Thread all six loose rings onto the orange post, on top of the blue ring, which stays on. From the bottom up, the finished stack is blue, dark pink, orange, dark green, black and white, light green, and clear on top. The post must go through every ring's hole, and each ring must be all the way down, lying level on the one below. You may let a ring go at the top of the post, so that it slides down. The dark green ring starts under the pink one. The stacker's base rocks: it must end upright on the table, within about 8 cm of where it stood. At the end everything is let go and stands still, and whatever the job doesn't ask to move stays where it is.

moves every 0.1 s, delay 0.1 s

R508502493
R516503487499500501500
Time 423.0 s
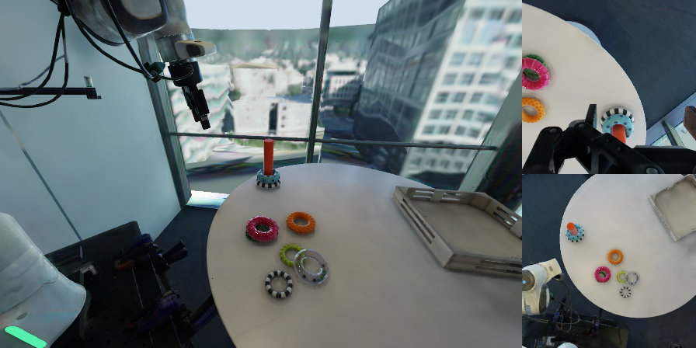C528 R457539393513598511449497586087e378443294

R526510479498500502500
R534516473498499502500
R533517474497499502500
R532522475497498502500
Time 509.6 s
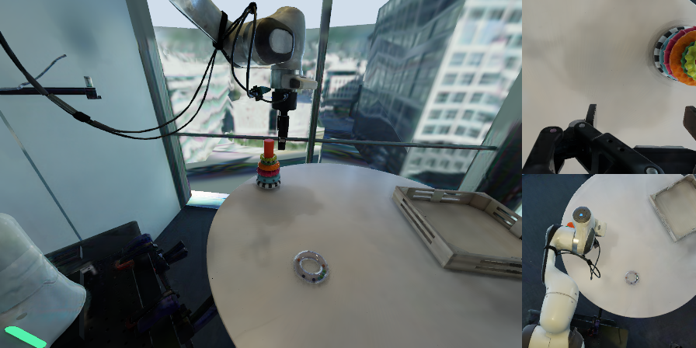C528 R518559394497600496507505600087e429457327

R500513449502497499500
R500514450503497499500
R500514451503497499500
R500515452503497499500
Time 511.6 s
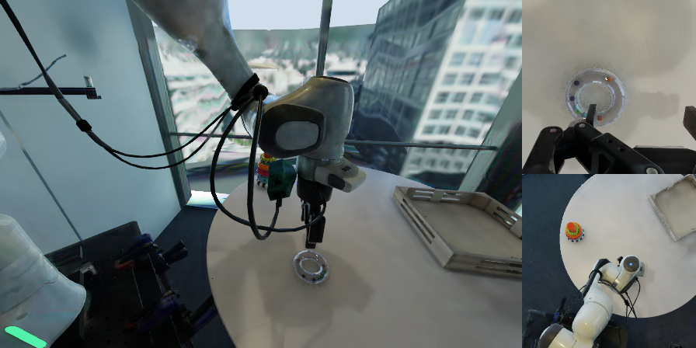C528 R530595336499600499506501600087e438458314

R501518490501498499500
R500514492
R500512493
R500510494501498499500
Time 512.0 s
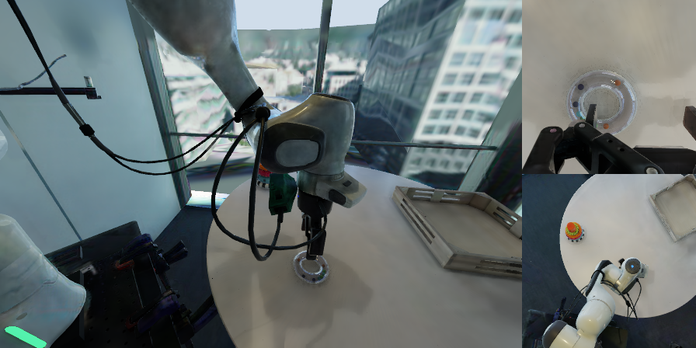C528 R530600334499600499506501600087e441460314

R501509494502498499500
R501508494502498498500
R501508495502498498500
R500508495
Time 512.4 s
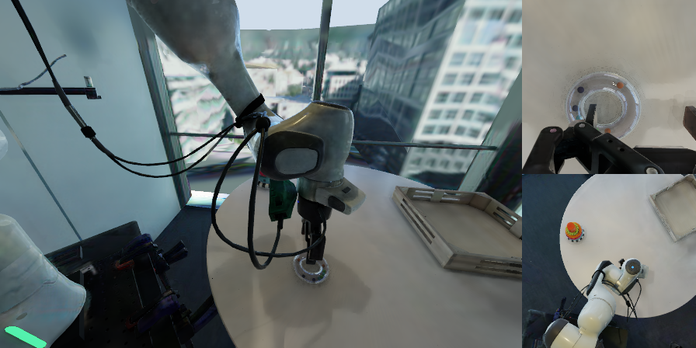C528 R530603333499600499506501600087e442462315

R499505496
R499503496
R499500497
R499499497
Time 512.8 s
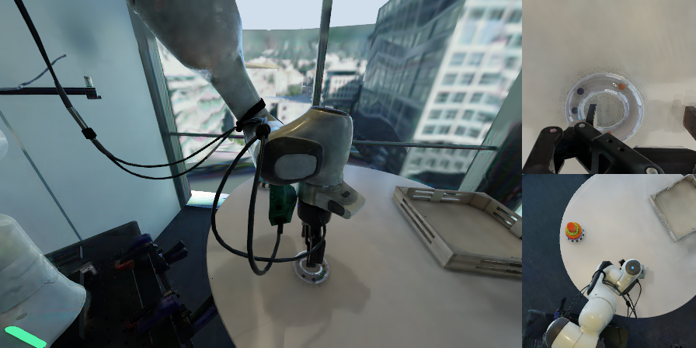C528 R530605333499600499506501600087e443462315

R499499497
R499499497
R498499496
R498499497
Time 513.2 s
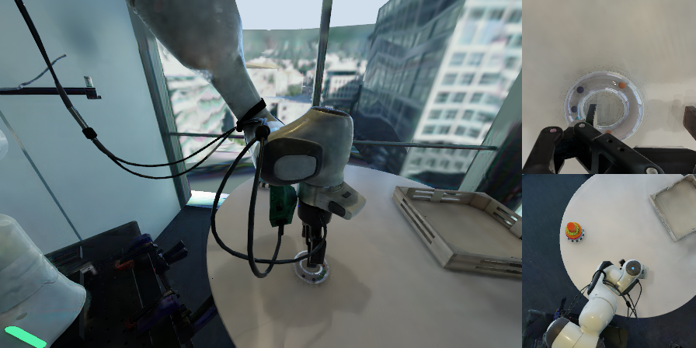C528 R530605333500600500505500600087e443462315

R498498498
R498498499
R498497500
R498497500
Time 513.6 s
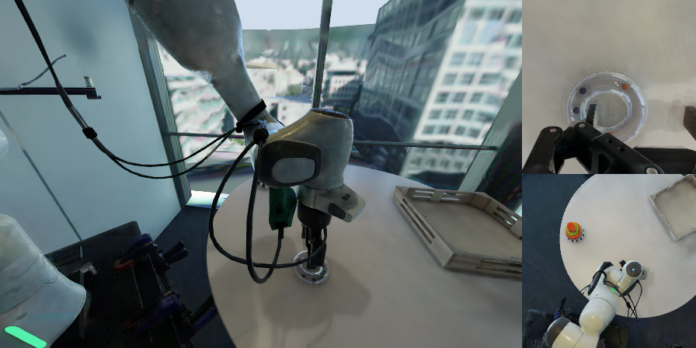C528 R530605332500600501504499600087e443462314

R499497500
R499497500
R499498500
hold
hold
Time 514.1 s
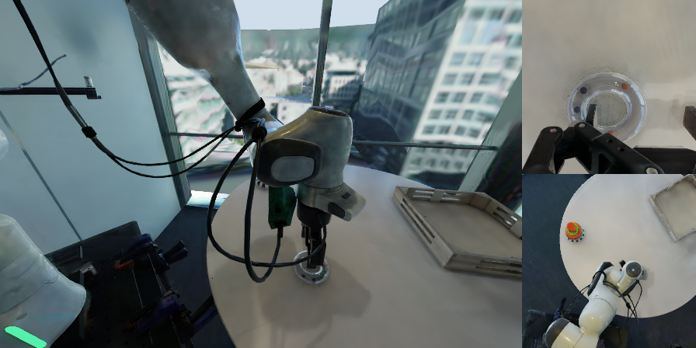C528 R530604332501600501504499600087e443462314

hold
hold
R500501500499500501460
R500501500499500501460
R500501500499500501460
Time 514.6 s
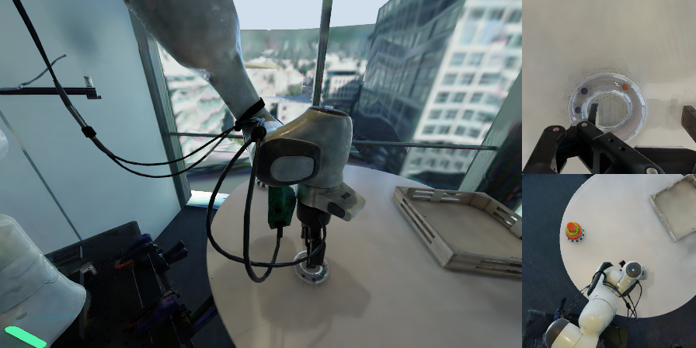C528 R530604332501600501504499600073e442462314

R500501500499500501460
R500501500500500501460
R500501500500500501460
R501501500500500500460
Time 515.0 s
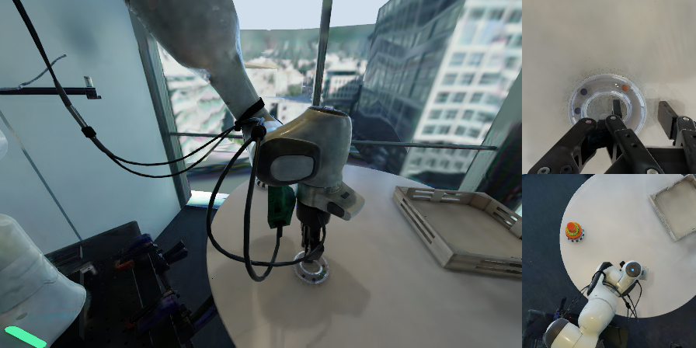C528 R529604332500600500504500600032e442462315

R502501500500500500468
R502501500500500500476
R502501500500500500477
R502493501500500500477
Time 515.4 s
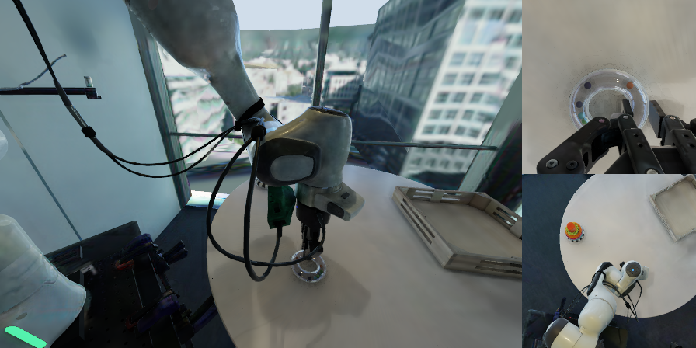C528 R529604332500600500504500600022e442461315

R502484502
R500469508
R498456514
R494443528
R490437539
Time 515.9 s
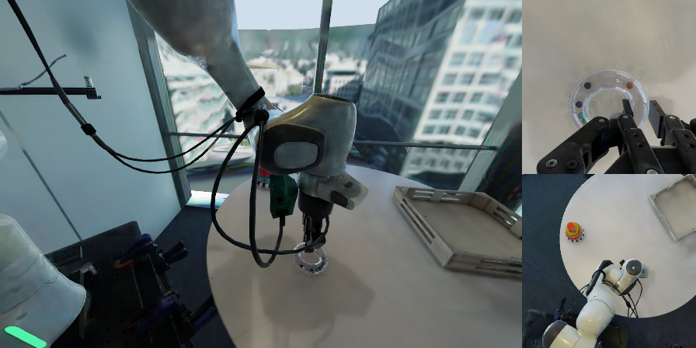C528 R530595336499600501503499600022e438458314

R487438549
R485442555
R485449558
R486455560
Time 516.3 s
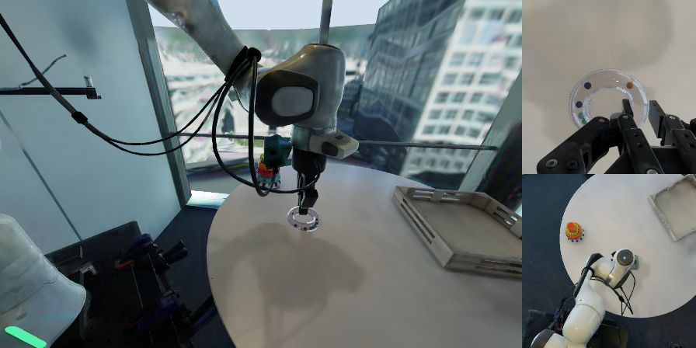C528 R526577353499600502503498600022e429453315

R488464554
R491472547
R493477541
R496484528
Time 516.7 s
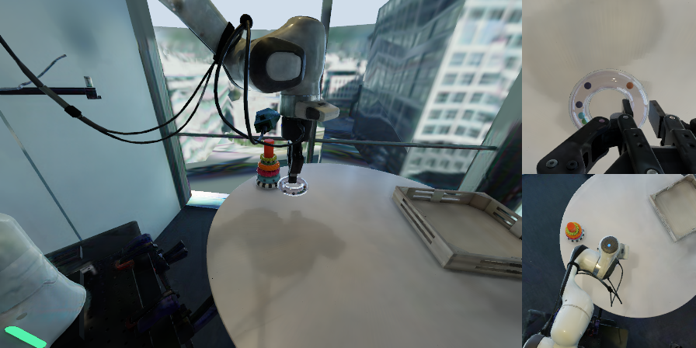C528 R522567370499600502503498600022e425452317

R497485529
R497485533
R496483539
R497487533
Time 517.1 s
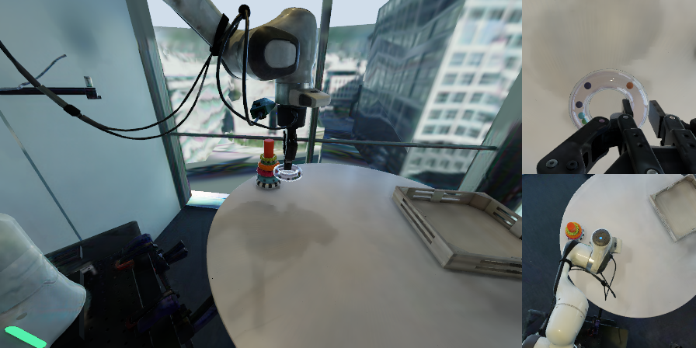C528 R519562379499600502503498600022e424452319

R498490535
R499492537
R499491542
R500494535
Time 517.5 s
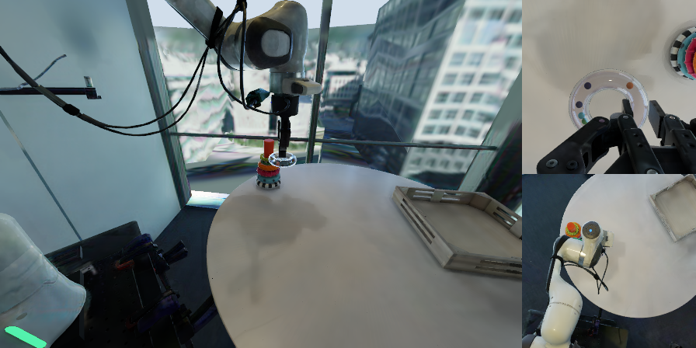C528 R516557390499600502503498600022e424452322

R500495538
R500495540
R499494545
R501496537
